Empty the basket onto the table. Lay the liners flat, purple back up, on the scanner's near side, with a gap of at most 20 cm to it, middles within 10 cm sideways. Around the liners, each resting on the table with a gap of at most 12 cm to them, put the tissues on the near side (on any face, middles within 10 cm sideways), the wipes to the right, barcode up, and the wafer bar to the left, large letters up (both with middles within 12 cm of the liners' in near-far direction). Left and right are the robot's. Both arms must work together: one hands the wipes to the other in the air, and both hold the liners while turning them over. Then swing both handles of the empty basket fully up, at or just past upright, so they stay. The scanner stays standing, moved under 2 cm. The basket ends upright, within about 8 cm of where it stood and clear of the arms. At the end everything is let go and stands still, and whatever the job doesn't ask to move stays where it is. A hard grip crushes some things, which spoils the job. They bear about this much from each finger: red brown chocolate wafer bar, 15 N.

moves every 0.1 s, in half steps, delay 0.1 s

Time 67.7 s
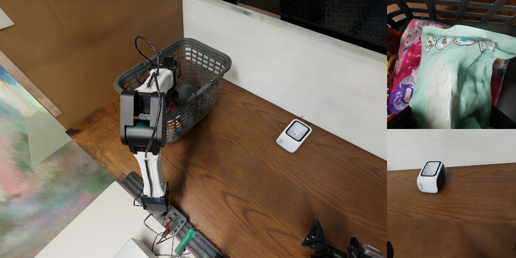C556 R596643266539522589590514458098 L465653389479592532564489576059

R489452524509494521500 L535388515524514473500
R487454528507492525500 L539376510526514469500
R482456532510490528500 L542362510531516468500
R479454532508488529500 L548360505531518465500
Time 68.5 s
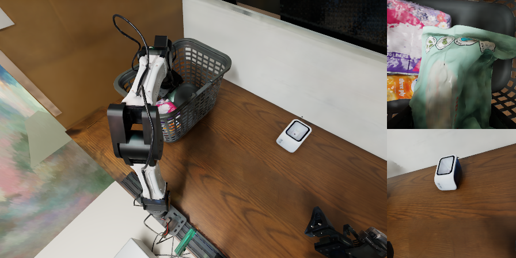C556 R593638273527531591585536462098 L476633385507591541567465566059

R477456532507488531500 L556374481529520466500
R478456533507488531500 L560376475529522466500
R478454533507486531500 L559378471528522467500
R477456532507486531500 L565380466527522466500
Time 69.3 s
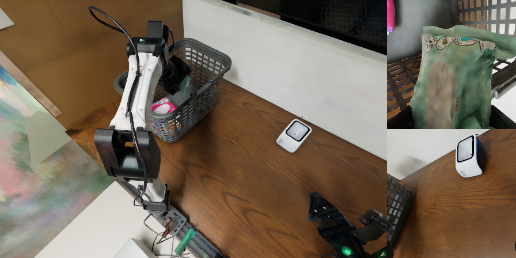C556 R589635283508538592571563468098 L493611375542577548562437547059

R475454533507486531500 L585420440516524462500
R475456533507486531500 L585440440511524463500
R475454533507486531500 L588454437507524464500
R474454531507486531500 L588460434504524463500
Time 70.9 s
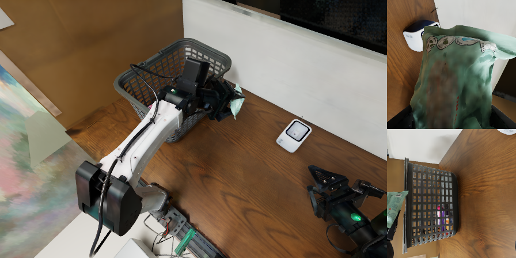C556 R581627298474533591530592475098 L538610345589540522535409524058

R475452533505486532500 L561484423493530469500
R474452531505486529500 L557484424493528472500
R475454530507486531500 L553488422492528473500
R477452532505486532500 L551488420493530472500
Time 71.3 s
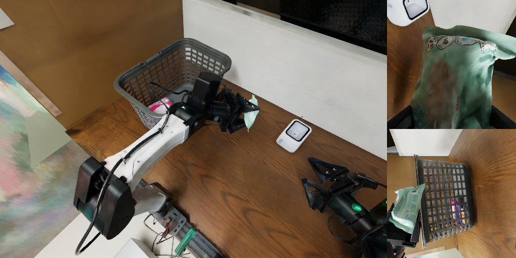C556 R579625302466529590518595476098 L547612337595530511527406521058

R477456529502486532500 L548488423492530473500
R475456530502486532500 L547494421490530475500
R475456530505486532500 L550500422488528476500
R477458529504486530500 L551510423485528478500
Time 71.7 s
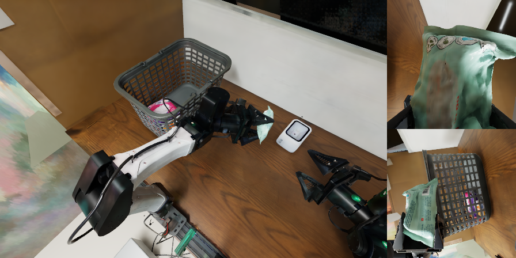C556 R577621307458521588503598478098 L557613324599513495514402517058

R470460537500484536500 L533506448486520488500
R466456548501484540500 L514496473489512496500
R458464559499486531500 L504482489496506495500
R455478559498490522500 L502476490499506493500
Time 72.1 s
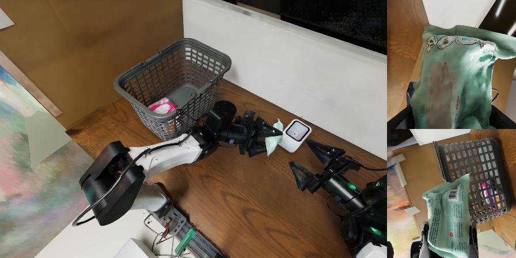C556 R574619313451513586490597479098 L561617319599510489513403523058

R460480555499494511500 L502476490501506494500
R480476542 L501478489501506494500
R487476538 L502480490502506496500
R489478537506504501500 L502480493502504496500
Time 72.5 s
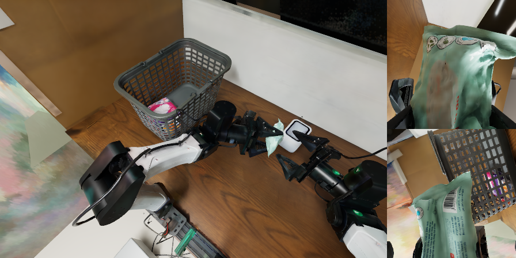C556 R567619320446512583483595475098 L561617318599510487512404524058

R486480537507502499500 L502480496503502495500
R489478534507502499500 L502482499
R492476532506502498500 L501482502
R493476529506502498500 L501486502
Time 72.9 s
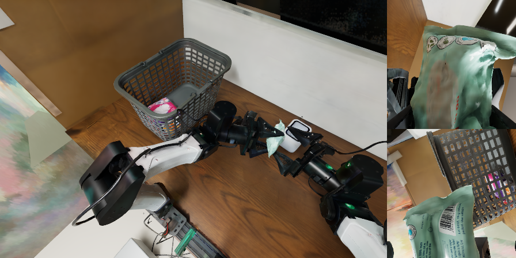C556 R565620324446512583483595475098 L561616317599509486512404524058

R491476527506502498500 L501486502
R491480527506502498500 L501490502
R493482526506502498500 L498494501
R496480521506502498500 L498496501
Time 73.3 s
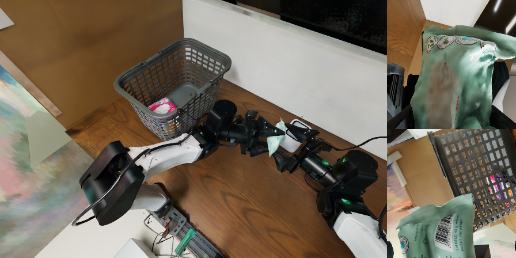C556 R563620327446513583483595475098 L561615317599508486511403523058

R498478517507502499500
R498474514507500499500
R497476512507500499500
R499476511506500498500
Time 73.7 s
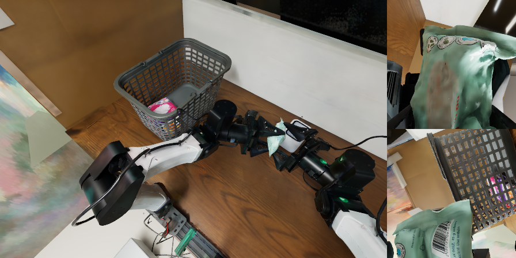C556 R563620327447512584483595475098 L561615317599508486511403523058

R499478511506500498500
R499480508
R499492506
hold
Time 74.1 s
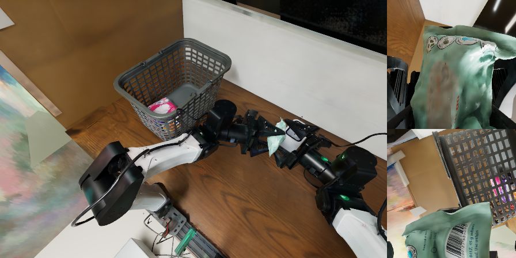C556 R563617328447511584483596477098 L561614317599508486511403522058

hold
hold
hold
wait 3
R499500498500500500460
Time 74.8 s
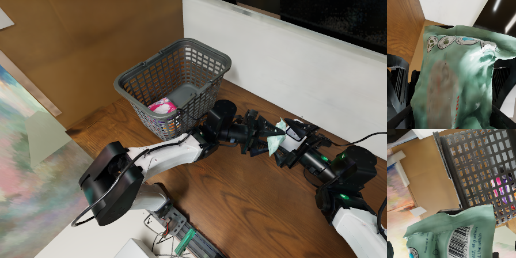C556 R563617329447511584483596477098 L561614317599508486511403522058

R500500500500500500460
R500500500500500500477
R499502498500500500491
R499502498498500501493
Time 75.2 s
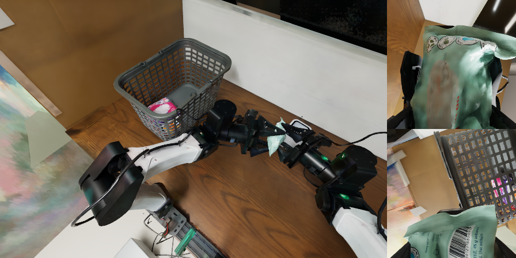C556 R563617329447510584484596478059 L561614317599507486510403522058

R499502498498500501493
R499502498498500501493
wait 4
L500502500500500500539
L500502500500500500539
L500502500500500500520
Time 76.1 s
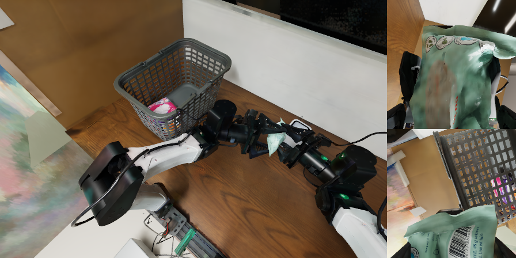C556 R563617329447511584483596477059 L561614317599507486510403522096

hold
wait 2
R517504479499500496490 L477504519502496509500
R532506459498498494490 L453504538503490516500
R537504447498498491504 L442494546507490515500
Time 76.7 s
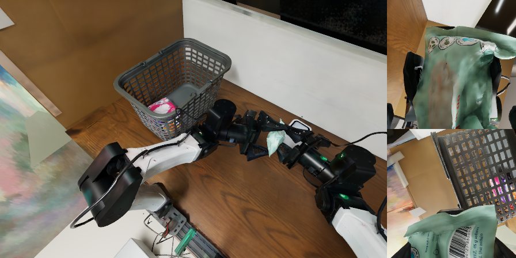C556 R564620327447514584483595473059 L558617320598514488516405526096

R543502445501496482500 L448478557515488516500
R538508452499492473490 L453480563517486525500
R527506463502490473490 L469482551518490519500
R529502472505488468504 L467478555522490521500
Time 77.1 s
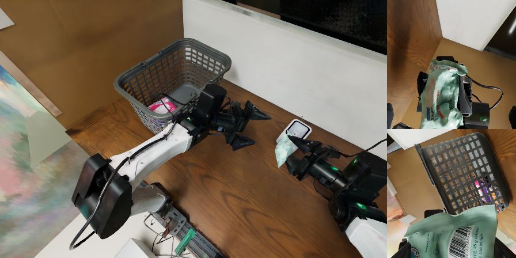C556 R570627320448527581488592462059 L549614329596526497526407524096

R533496474507488464500 L459486564517486530500
R531480481513488469490 L468492559516486523500
R533478484514488466490 L465488562520486525500
R535486482508488465504 L454492560513484533500
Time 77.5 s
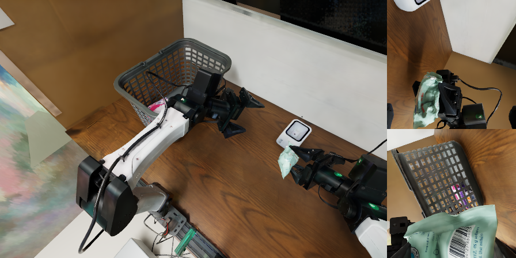C556 R574632316449538577500589455059 L543610335592539504538410522096

R533486487511488468500 L459490561515484529500
R538492490511490466490 L455486562520484528500
R542502489505490465490 L444488561513484533500
R542506492503492469504 L447490558512484531500
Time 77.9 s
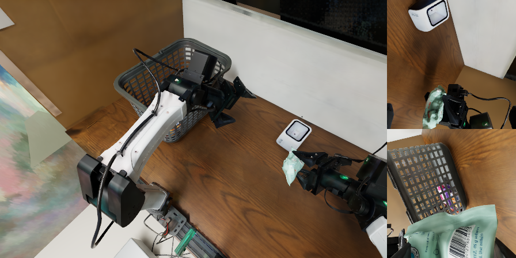C556 R577634312450548572513586452059 L535606342584553513550416522096

R546512494502492468500 L444490561515484532500
R547518491499492467500 L434492558513482536500
R545516492501494469490 L437496556511484532500
R546518494501494469490 L434498558512484534500
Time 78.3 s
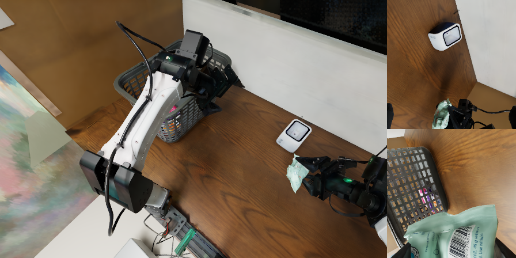C556 R582639309455558568526581448059 L526601350574563523560423521096

R548520490498494468504 L428504558509482537500
R547518491497494471500 L433508554508484535500
R549520491496492470500 L430512556506484536500
R551522490495492468490 L424518558506484539500
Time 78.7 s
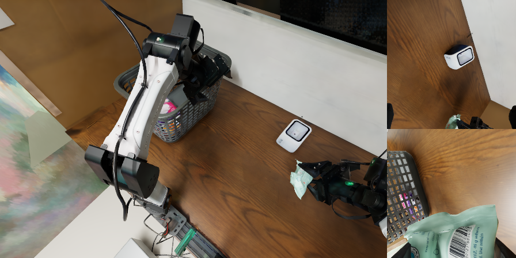C556 R586644306460567563537574444059 L516599356561573531569432523096

R548520492496494473490 L430522556506484536500
R547522491495494471504 L428530558504484537500
R547522488493494472500 L425536560501484540500
R547522488493494472500 L427540559498486540500
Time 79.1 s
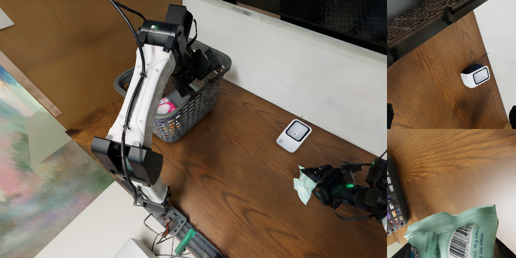C556 R590648303467575558547566442059 L507600364549579538577441524096

R550522488493494472500 L427548559496486539500
R548524487493494472500 L427554559494486541500
R548524487493496472500 L428556558494486541500
R549526484490496472500 L430564556491484540500
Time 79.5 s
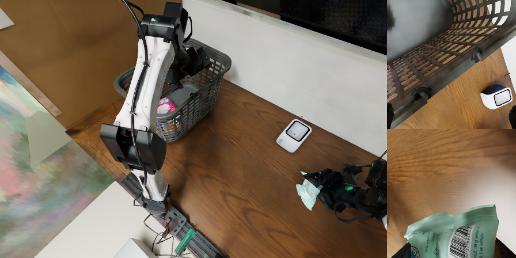C556 R595652300475581552557556440059 L498605373532585541584454528096

R549532481489496473500 L429568555490484542500
R547534478487496474500 L432564552490484539500
R547538475486496476500 L433568551488484540500
R547542472484496474500 L433570551487482541500
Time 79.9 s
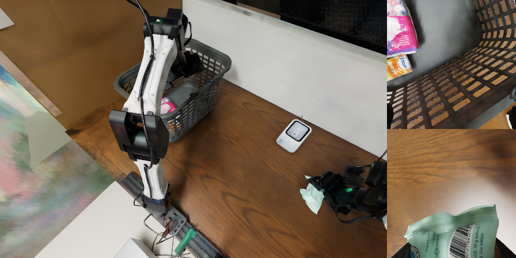C556 R601656298487587547566543438059 L489615381513592538589473536096

R542544472484496477490 L439566546487484538500
R543550468483496475504 L439572542486482540500
R548552467480496472500 L437574540485482542500
R543546471484496477500 L445560531488484536500
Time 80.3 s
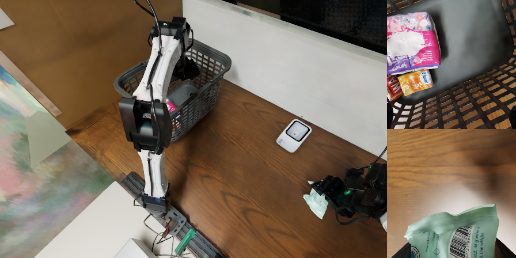C556 R606661295497592540572530437059 L483625387494595532590491542096

R546548468483496475500 L447566530486482540500
R549552466480496472500 L447570527484482544500
R539544469482498478500 L457558519486484537500
R542552466481498477500 L457566517484484541500
